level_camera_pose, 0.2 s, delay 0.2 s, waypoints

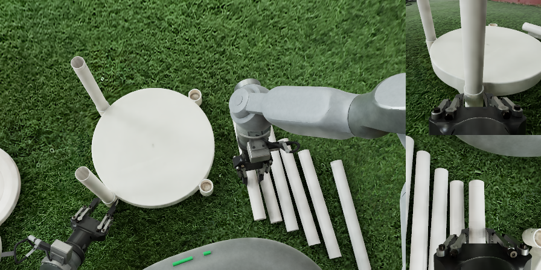R 125 1206 268, 7 94 -33, -98 1 -19, 28. L -237 1223 229, 33 53 78, 92 0 -39, 35. Camera 1248, 0 95 31, 100 0 0
R531802317507594467402501481028 L441806307533553578592500461035

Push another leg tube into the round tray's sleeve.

R529793317503596474403497477000 L441806307533553578592501461000
